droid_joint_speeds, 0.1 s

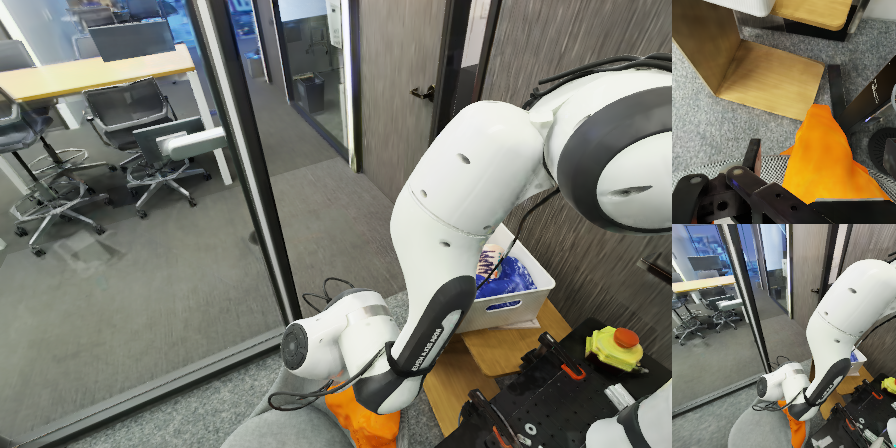R joints 26 33 18 -125 -42 121 -14, 356 231 196, 0 -59 -81, -100 -1 1, 85. Camera 83 463 933, 69 -31 -65, -48 -87 -8

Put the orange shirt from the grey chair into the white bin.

[0.01, 0.15, -0.09, -0.01, -0.17, 0.14, 0.05, 0.00]
